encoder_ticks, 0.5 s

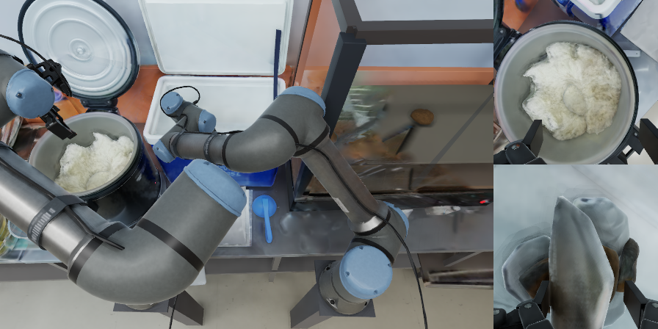R joints -34 -141 -73 -63 74 26, 578 177 141, 16 -25 -96, 47 -83 29, 69. L joints -31 -62 -108 -92 77 107, 328 481 554, 26 0 -97, -74 -64 -20, 87. Camera -181 -18 1159, 54 2 -84, 2 -100 -1
1659,449,1220,1332,2893,2343,69,1690,1344,819,999,2926,3265,87

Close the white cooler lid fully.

1666,508,1235,1258,2884,2358,68,1690,1344,819,999,2926,3265,87
